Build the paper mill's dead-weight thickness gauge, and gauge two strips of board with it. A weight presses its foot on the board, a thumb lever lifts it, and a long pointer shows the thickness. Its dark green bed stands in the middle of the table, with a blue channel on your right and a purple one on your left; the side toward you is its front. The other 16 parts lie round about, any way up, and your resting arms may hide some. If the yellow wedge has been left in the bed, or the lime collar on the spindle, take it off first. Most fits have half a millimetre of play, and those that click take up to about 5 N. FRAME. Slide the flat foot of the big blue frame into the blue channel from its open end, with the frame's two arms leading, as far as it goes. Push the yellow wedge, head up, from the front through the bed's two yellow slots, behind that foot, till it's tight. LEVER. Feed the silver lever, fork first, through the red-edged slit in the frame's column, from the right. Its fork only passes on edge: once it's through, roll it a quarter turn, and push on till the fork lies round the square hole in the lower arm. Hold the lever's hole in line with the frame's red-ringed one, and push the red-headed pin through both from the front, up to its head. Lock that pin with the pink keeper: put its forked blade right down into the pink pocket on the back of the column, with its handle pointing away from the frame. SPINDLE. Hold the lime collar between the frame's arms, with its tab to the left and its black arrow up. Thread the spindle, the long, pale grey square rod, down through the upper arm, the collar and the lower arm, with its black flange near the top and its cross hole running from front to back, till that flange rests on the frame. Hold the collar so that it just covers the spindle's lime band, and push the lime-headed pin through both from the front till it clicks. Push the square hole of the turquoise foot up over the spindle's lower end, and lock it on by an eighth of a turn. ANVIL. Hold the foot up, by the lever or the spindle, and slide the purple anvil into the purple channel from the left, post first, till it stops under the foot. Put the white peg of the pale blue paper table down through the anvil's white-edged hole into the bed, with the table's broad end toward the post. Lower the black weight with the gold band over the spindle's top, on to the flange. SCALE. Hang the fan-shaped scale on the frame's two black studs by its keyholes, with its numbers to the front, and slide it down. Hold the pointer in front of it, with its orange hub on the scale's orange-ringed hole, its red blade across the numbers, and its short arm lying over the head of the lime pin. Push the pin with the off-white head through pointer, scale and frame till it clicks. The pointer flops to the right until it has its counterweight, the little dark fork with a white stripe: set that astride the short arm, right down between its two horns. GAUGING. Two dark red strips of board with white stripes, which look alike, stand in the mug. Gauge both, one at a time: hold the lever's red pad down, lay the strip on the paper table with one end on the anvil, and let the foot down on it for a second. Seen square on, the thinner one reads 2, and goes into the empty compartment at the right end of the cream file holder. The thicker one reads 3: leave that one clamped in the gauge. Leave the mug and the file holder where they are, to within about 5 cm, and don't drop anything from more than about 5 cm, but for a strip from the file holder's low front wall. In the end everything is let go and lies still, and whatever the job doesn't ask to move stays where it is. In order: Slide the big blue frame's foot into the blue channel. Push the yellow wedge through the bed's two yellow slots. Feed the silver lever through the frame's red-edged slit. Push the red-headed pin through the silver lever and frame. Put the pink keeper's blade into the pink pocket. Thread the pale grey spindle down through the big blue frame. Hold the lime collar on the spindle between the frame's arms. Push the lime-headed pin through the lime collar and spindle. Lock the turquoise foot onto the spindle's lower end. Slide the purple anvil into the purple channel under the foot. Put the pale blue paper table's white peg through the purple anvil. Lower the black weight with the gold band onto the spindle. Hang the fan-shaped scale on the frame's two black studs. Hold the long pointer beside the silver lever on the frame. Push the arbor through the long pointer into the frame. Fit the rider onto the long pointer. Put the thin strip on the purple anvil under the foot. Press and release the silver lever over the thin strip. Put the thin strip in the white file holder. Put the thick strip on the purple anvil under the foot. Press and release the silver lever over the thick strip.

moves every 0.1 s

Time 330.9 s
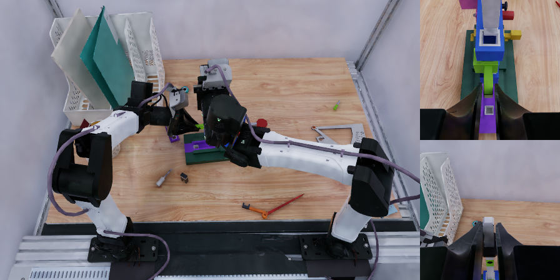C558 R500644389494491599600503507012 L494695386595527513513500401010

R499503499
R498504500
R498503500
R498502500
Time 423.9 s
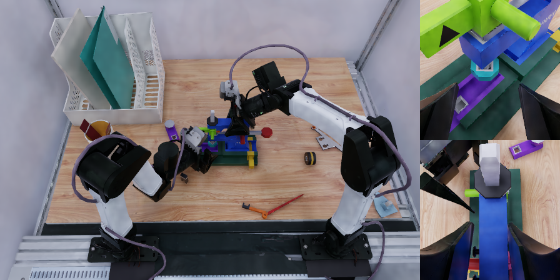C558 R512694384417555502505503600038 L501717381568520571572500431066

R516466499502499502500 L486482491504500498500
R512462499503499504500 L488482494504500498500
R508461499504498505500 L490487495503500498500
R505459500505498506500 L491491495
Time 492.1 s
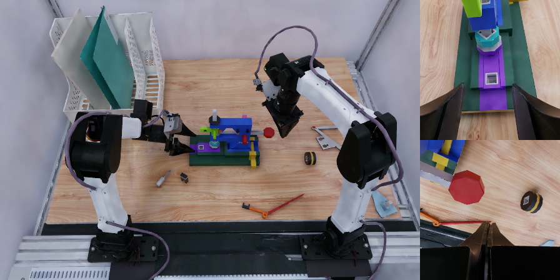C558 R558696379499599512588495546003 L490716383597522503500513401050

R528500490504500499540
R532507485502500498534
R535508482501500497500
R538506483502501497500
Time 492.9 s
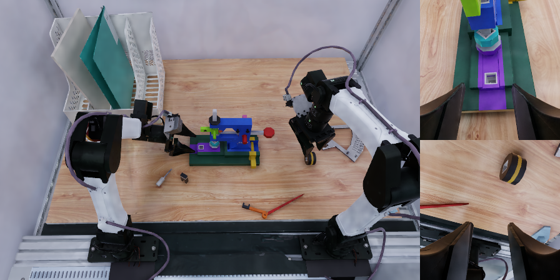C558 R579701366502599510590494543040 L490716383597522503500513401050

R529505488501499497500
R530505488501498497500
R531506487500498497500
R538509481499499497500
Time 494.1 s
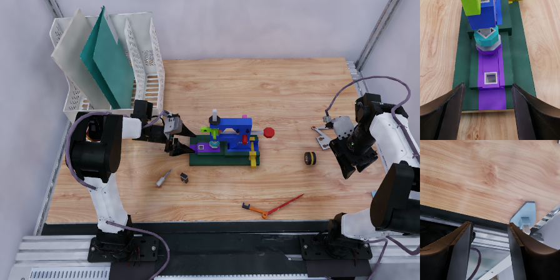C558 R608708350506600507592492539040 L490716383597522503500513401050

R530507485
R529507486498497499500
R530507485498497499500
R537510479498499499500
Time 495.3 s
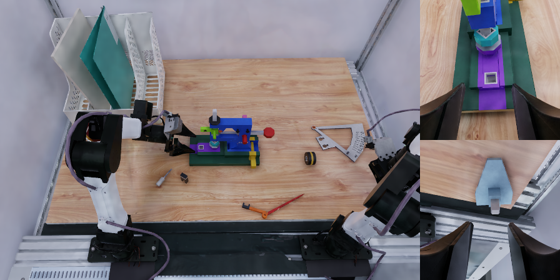C558 R634713335507600503594493532040 L490716383597522503500513401050

R511507496
R509508498499500500500
R508509498
R505510498498501501500
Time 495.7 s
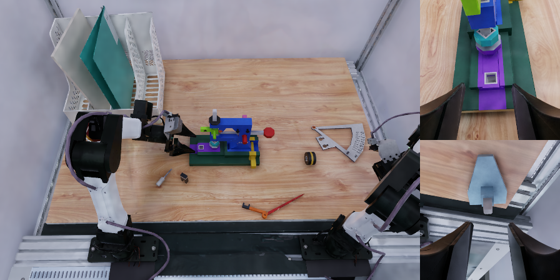C558 R637715335508600503595491532040 L490716383597522503500513401050

R501512496497501502500
R498513496497501502500
R497513496497501502500
R499509497497501502500
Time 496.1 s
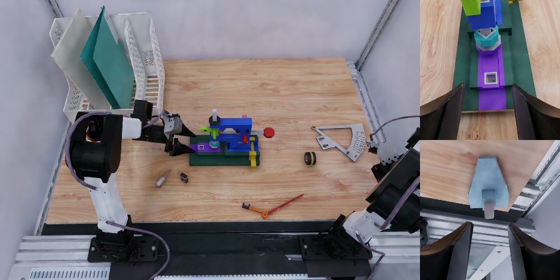C558 R637717334507600502595493531040 L490716383597522503500513401050

R500506498
R500505498
R500504498
R500503498
R500503498
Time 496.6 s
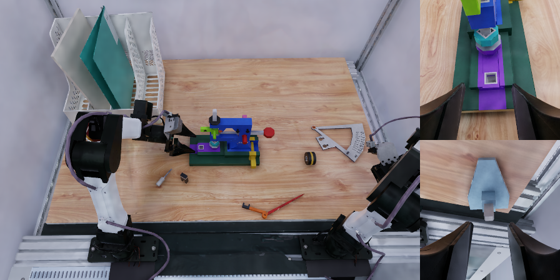C558 R637718334506600502595493531040 L490716383597522503500513401050

R499503498
hold
hold
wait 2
R502504501501500499494
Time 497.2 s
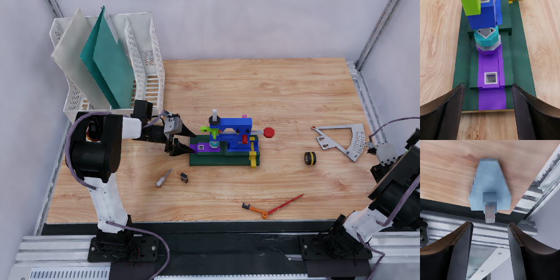C558 R636719334505600501595495531039 L490716383597522503500513401050

R503508502502499499494
R503512502502499499495
R502515501
R502516502
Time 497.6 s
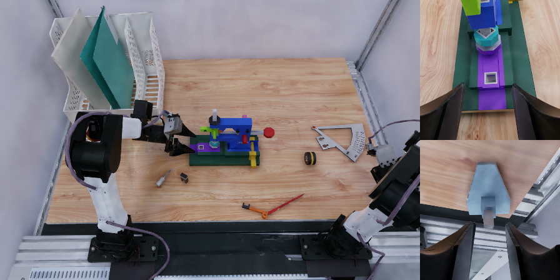C558 R637721334506600501595494531034 L490716383597522503500513401050

R502515502
R502511503
R501510502
R501510502
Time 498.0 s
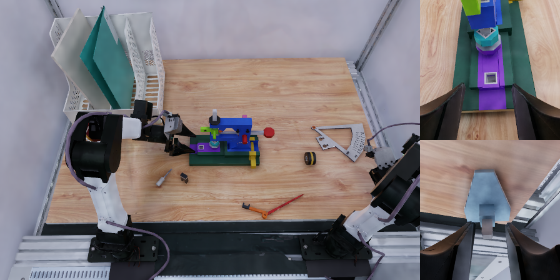C558 R637724334506600501595494530034 L490716383597522503500513401050

R500510501
R499510500500499501500
R498510499
R498507500
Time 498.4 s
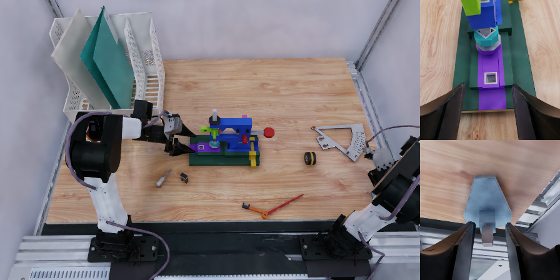C558 R637727334506600501595494530034 L490716383597522503500513401050

R498506500
R499503501
R499503501
R499503500
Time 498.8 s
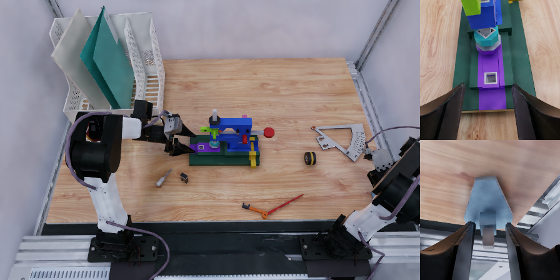C558 R637727334506600501595494530034 L490716383597522503500513401050

R499503500
R499502500
hold
hold
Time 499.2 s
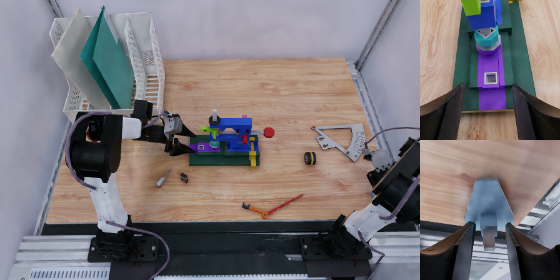C558 R637728333506600501595494531034 L490716383597522503500513401050

hold
R500500500500499501466
R499500500500499501466
R499500500500500501477
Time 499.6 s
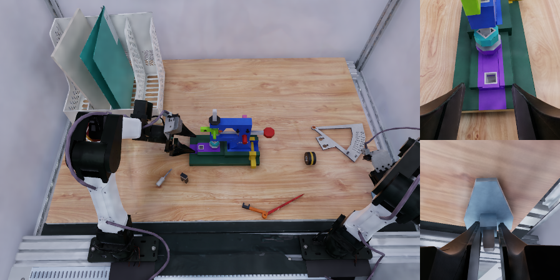C558 R637728333506600501595494531018 L490716383597522503500513401050

R499500500500500501483
R499500500500500501483
R499500500500500501483
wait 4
R497492497499500501490 L498496497498501500532
R494484494497500502490 L496492494496501500532
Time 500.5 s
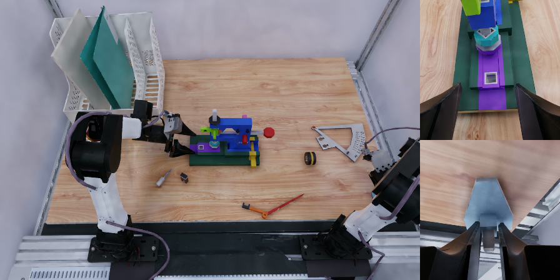C558 R637728333506600501595494532018 L490717382597522502500512401070

R495475495 L494484493494501500523
R496465497499501501490 L493475495494501500500
R497463505503500500490 L496461497494501499500
R495465510507500499490 L498451495493502498500
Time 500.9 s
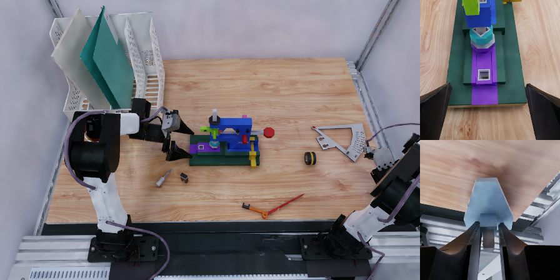C558 R635722332503600500595497532018 L488714381597524500499504400082

R479469514510499502490 L504438493490502497500
R466470517512498505490 L508427493488503496500
R452465525516496508490 L517416495486503496500
R441461530519494511490 L525410495483504495500
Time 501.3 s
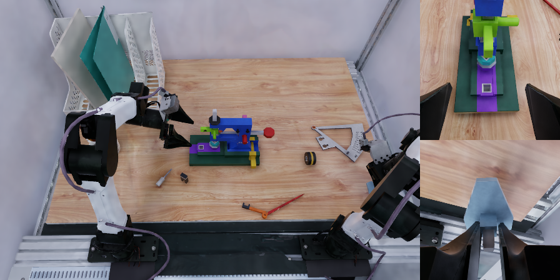C558 R627716337499599510593497536018 L489698384597523498499496400082

R436458532520494513490 L537410494482504495500
R434456533521494515490 L547412491481505494500
R435454534520493517490 L551422488482505494500
R434454535520492518490 L552429490486505494500
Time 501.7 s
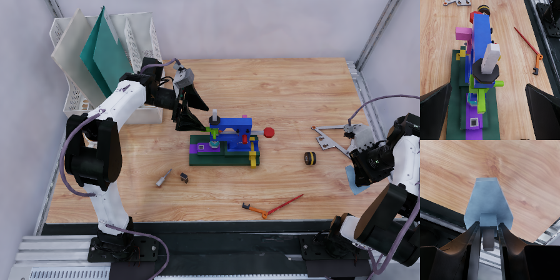C558 R609706345484595527589502546018 L502679383597520490494479402082

R435454534518491519490 L551438491489504494500
R435454534518491520490 L550444491491504495500
R436453533517491521490 L547451490495504495500
R436452533516490522490 L544457491497503495500
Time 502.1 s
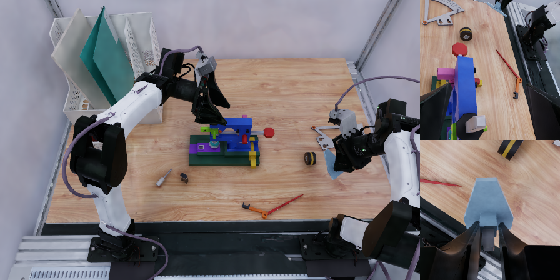C558 R591697354465587535581509558018 L517669380597515482488466407082

R436451533515488522490 L537467494500502496500
R436450534515487523490 L531476497502500497500
R437450535514486524490 L525484498503499498500
R437451535513485525490 L521489499503499499500
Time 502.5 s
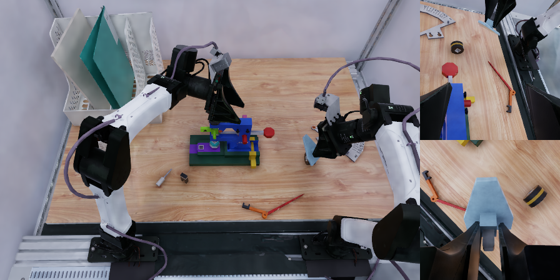C558 R574688361445576534569518570018 L525665377597512479484465408082

R437450534512484525490 L515492500503499499500
R436448532511483525490 L510494502503499499500
R437448530510482525490 L507494504503498499500
R438447528508482525490 L506494504503498499500
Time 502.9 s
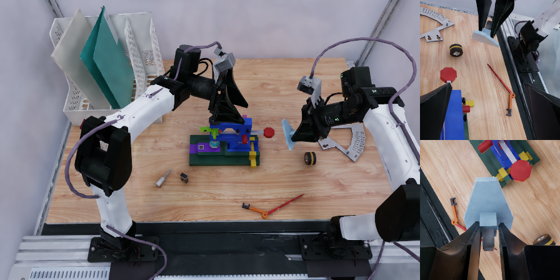C558 R557680369427563526553528580018 L527664377597512478484465408082

R441449525507482524490 L505495503503498500500
R444450523506482523490 L505495503
R451454518505483521490 L505496502
R457457515505485519490 L504495501
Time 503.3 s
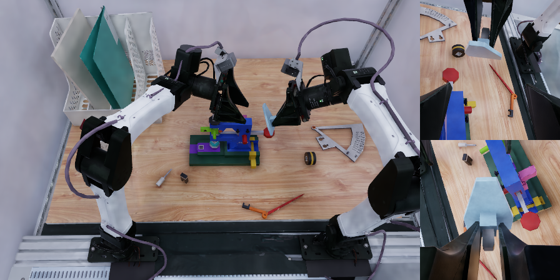C558 R543672376415551514535535587018 L528664377597513480485466407082

R466463511505488515490 L502495501
R473467507505490512490 L501495502
R480471503505493509490 L500497501
R485474500505495508490
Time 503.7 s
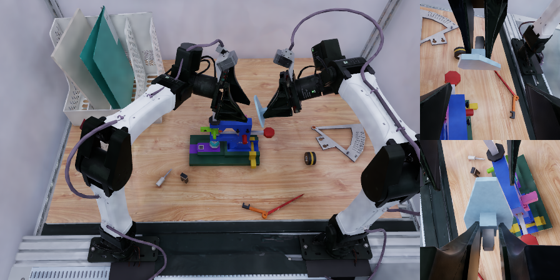C558 R537669380411545509527536589018 L529663377597513480485468407082

R488477497504496507490
R489478496504496507490
R490478497504496506490
R490479497504497506490
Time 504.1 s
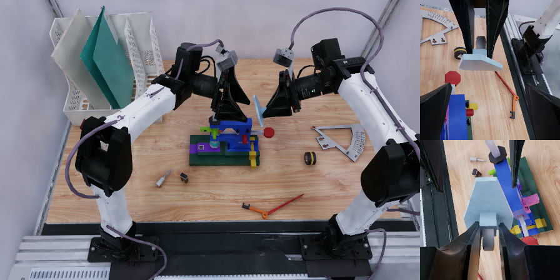C558 R536668380410544508526536590018 L529663377597513480485468407082

R491480497504497506490
R494487497502498504490
R498491499502499502490
R499493500
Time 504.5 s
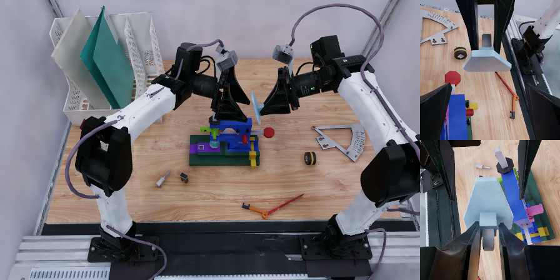C558 R534664379408540507522536591018 L529663377597513480485468407082

R500496500
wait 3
L505502500499499500500
L510503499498498501500
L514503499
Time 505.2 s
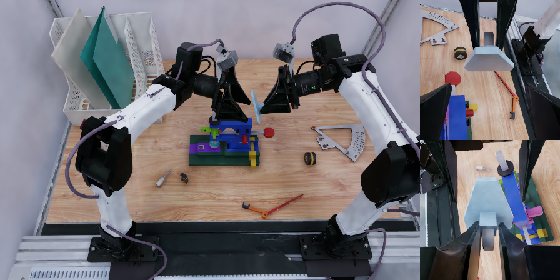C558 R534663379408539507522535591018 L529663377597513481486467407082

L516504497
R501502500 L512504498
R501502500 L510503500
R501502500 L509502500
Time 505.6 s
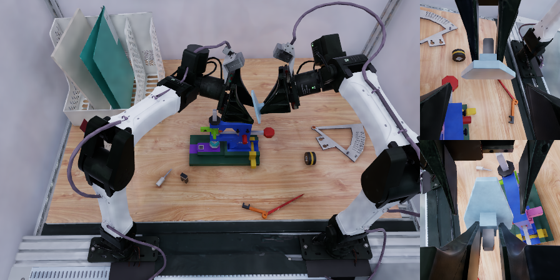C558 R534663379408539507522535591018 L533663376597513481486466407082

R501502500 L509503500
R501502500 L511504498
R501502500 L511505497499500500500
R501502500 L508504499
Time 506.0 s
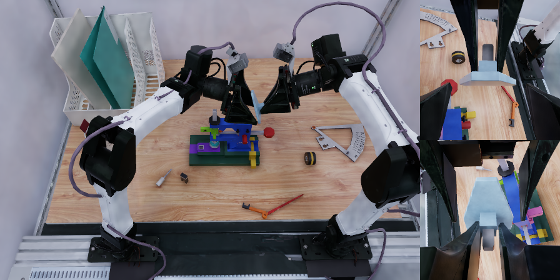C558 R534663379408539507522535591018 L535664376597513480486466407082

R501502500 L506504500
R501502500 L503502501
R501502500 L503500501
R500502500 L502500501
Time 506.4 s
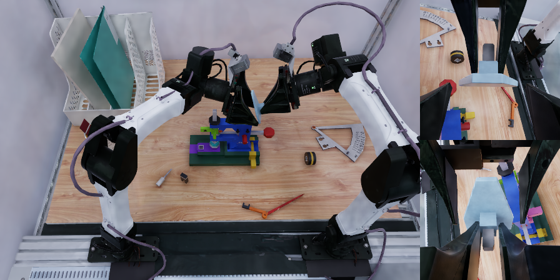C558 R534663379408539507522534591018 L536665376597514480486465407082

L502500501
L502500500
L502501500
L501502499
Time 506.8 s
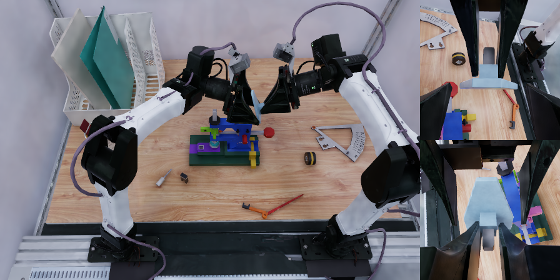C558 R534663379409540507522534591018 L536664376597513481486466407082

L500502499
L499502499
L499501500
L500501500
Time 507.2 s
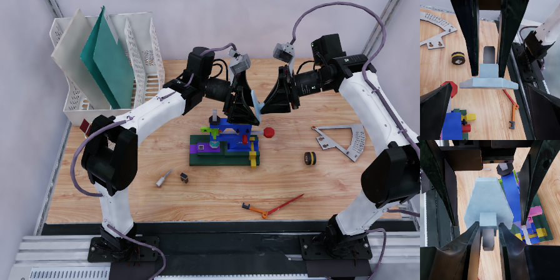C558 R534663379409540507522534591018 L536664376597513481486466407082

hold
hold
L500500500500500500460
L500500500500500500460
L500500500500500500460
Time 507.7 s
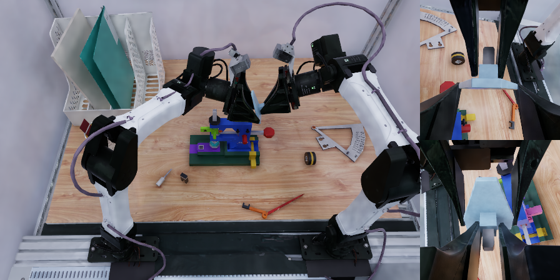C558 R534664379409540507522534591018 L536664376597513481486466407060

L500500500501500500460
L500500500500500500460
L500500500500500500460
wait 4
R500501499500500500514
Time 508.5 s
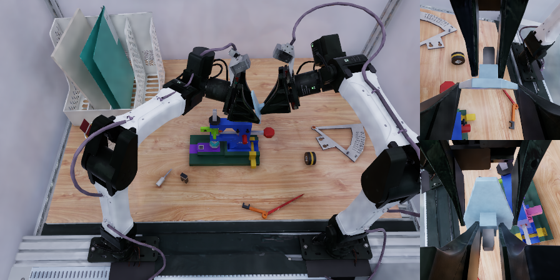C558 R534664379409540507522534591018 L536664376597513481486466407060

R501501498499500500510
R505500496499499500510
R510498494
R517494492
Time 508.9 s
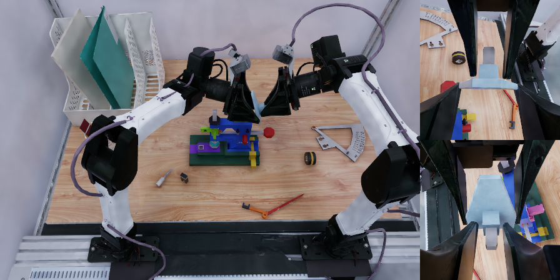C558 R535664378409540506522535591028 L536665376597513481487465407060

R523490492498499500500
R528485494 L499500498
R529481495 L498501497499501500490
R525487497498499501500 L488499500497501502490
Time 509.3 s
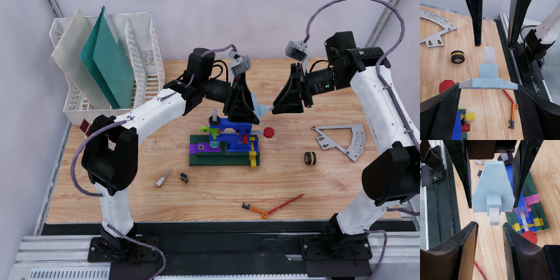C558 R542660378409541508523532592028 L536666375597514481487464407060

R521494498496499501500 L479494502496501502490
R517497500497500500500 L465488507494500503490
R516497502498501500500 L455479511493499502490
R517501503499505497500 L451472513492497502490
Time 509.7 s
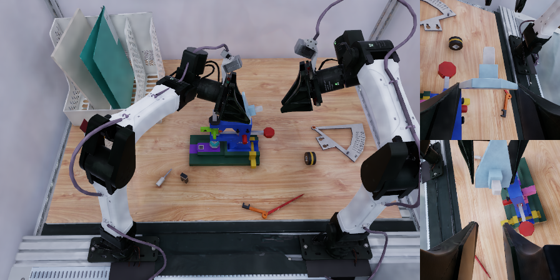C558 R547659378410542509523532592028 L528668379597518483493455411060

R520505503500508494500 L452469509490496503490
R526510499501513490500 L456472501486496504490
R532514495502517486500 L458475496482495506490
R537514492504521484500 L456480493476492507490
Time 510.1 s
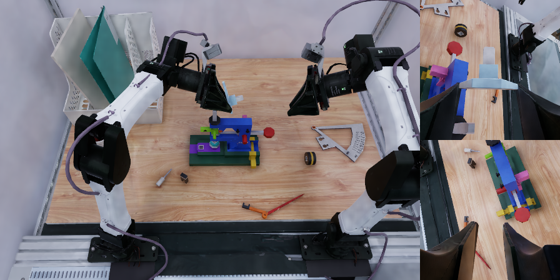C558 R553661376414548518534529589028 L516664383597523489504443418060

R539513493505523484500 L454482491472490509490
R540515495504525485500 L450487490465485512490
R540517497503526486500 L447488489461481514490
R540518499503527487500 L445494487456477516490
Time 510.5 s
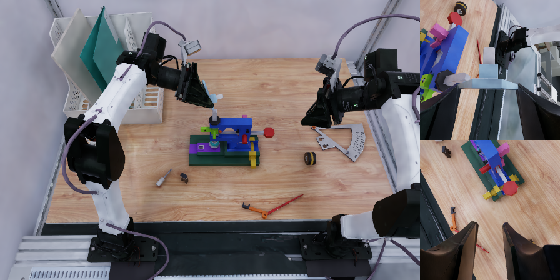C558 R563664371426556538555518582028 L501663384595531496523422442060

R540517499503528487500 L443498484453474517490
R540516499504528488500 L445500480452471517490
R540514500505529489500 L446502476453470516490
R540514500505529490500 L451506472453468516490
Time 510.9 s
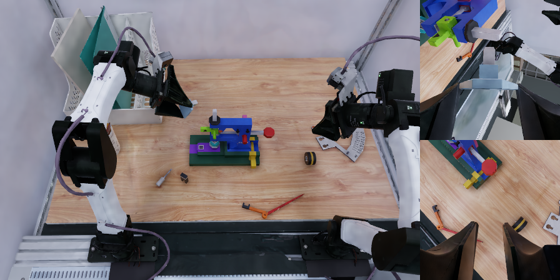C558 R572668366443560556574507567028 L485669383588547505547412490060

R541514500505530491500 L454511470453466515490
R540513500506529493500 L462516472454464515490
R539512499506529494500 L467521475455462514490
R534510500505525495500 L477522481457462514490
